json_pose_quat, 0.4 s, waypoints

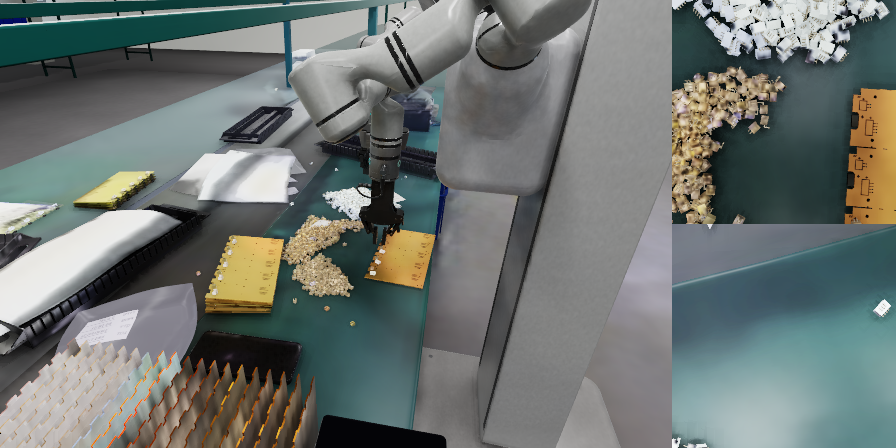R 266 -319 35, 0 0 -100, -24 -97 0, 8. L 168 56 39, 0 -1 -100, -100 -5 0, 13. Camera 66 803 479, 22 -85 -48, -97 -25 0
{"right": {"position": [0.266, -0.319, 0.035], "rotation": [0.000, -0.992, 0.123, 0.002], "gripper": 0.008}, "left": {"position": [0.168, 0.056, 0.039], "rotation": [0.001, 0.726, -0.688, 0.003], "gripper": 0.013}}

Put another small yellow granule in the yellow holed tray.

{"right": {"position": [0.234, -0.210, 0.051], "rotation": [-0.001, -0.995, -0.099, 0.000], "gripper": 0.000}, "left": {"position": [0.203, 0.164, 0.047], "rotation": [-0.002, 0.624, -0.781, 0.002]}}
